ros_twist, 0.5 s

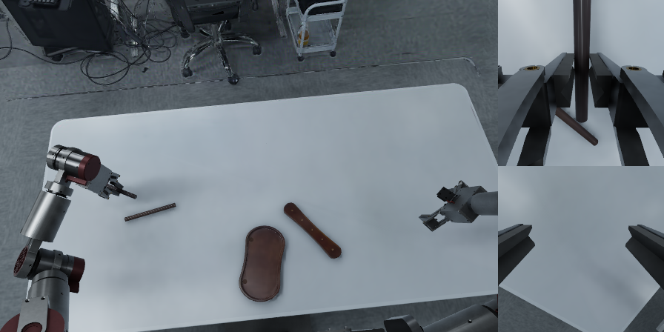R 319 -469 233, 30 0 -96, 62 -76 19, 82. L 523 483 79, 13 -7 -99, 88 -45 15, 14. Camera 33 55 1239, 42 -2 -91, -9 -100 -2

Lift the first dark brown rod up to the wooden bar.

right_twist: {linear: {x: 0.000, y: 0.000, z: 0.000}, angular: {x: 0.00, y: 0.00, z: 0.00}}
right_gripper: {position: 0.082}
left_twist: {linear: {x: 0.002, y: -0.386, z: 0.222}, angular: {x: -1.06, y: 0.23, z: 0.02}}
left_gripper: {position: 0.000}
